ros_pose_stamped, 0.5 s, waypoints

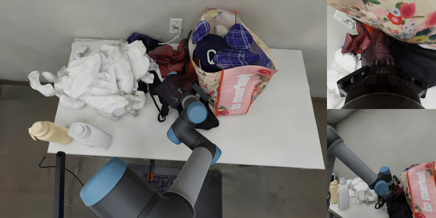R 606 -68 148, 57 17 -81, -42 -78 -46, 24. Camera 236 -24 1046, 29 5 -96, 18 -98 0
pose: {position: {x: 0.6058, y: -0.0681, z: 0.1484}, orientation: {x: -0.908, y: 0.279, z: -0.259, w: 0.174}}
gripper: {position: 0.0237}

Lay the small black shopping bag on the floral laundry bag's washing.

pose: {position: {x: 0.5418, y: -0.0261, z: 0.2130}, orientation: {x: -0.908, y: 0.278, z: -0.262, w: 0.173}}
gripper: {position: 0.0004}
